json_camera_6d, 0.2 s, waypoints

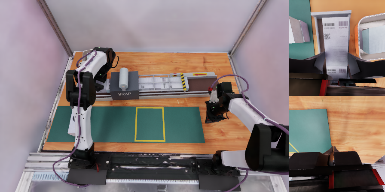R 331 130 857, -11 32 94, 99 8 9, 3. L -274 -72 959, -61 42 68, 0 -85 53, 79. Camera 855, -2 -51 -86
{"right": {"position": [0.331, 0.130, 0.857], "rotation": [0.043, -0.944, 0.327, 0.992, 0.078, 0.095], "gripper": 0.003}, "left": {"position": [-0.274, -0.072, 0.959], "rotation": [-0.795, -0.323, -0.514, 0.003, -0.849, 0.528], "gripper": 0.079}}

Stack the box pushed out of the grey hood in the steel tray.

{"right": {"position": [0.329, 0.134, 0.861], "rotation": [0.040, -0.940, 0.338, 0.990, 0.083, 0.114], "gripper": 0.003}, "left": {"position": [-0.281, -0.076, 0.921], "rotation": [-0.802, -0.318, -0.505, -0.014, -0.836, 0.548], "gripper": 0.067}}
